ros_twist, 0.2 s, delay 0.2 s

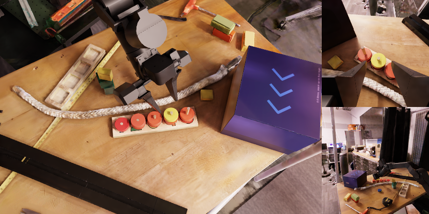R 603 -87 72, 68 -10 -72, -14 -99 1, 46. Camera 765 -288 578, -29 33 -90, 73 68 1

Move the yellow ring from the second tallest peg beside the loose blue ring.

twist: {linear: {x: 0.017, y: -0.003, z: -0.035}, angular: {x: 0.00, y: 0.00, z: 0.00}}
gripper: {position: 0.048}
